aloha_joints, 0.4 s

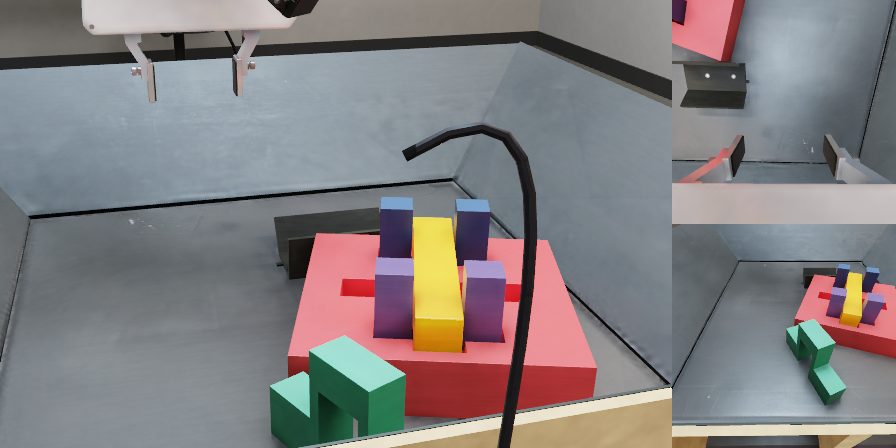R joints 9 4 2 -133 1 137 -36, 502 98 189, -1 2 -100, -100 -3 1, 78. Camera 430 -727 390, 23 89 -39, 97 -25 0
[0.156, 0.069, 0.033, -2.329, 0.020, 2.394, -0.626, 1.00]

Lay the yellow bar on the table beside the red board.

[0.086, 0.258, -0.019, -2.093, 0.027, 2.349, -0.626, 1.00]
